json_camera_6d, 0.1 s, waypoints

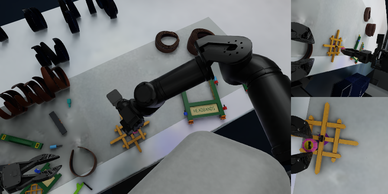R -50 151 808, 0 38 93, 78 -58 23, 31. L -336 250 668, 83 -19 52, 49 69 -53, 34. Camera 872, 0 -38 -93
{"right": {"position": [-0.050, 0.151, 0.808], "rotation": [-0.629, -0.719, 0.296, 0.778, -0.584, 0.234], "gripper": 0.031}, "left": {"position": [-0.336, 0.250, 0.668], "rotation": [0.257, -0.698, -0.668, 0.487, 0.691, -0.534], "gripper": 0.034}}

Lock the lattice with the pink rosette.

{"right": {"position": [-0.057, 0.152, 0.809], "rotation": [-0.598, -0.742, 0.304, 0.802, -0.555, 0.224], "gripper": 0.000}, "left": {"position": [-0.336, 0.250, 0.668], "rotation": [0.253, -0.690, -0.678, 0.478, 0.698, -0.533], "gripper": 0.035}}
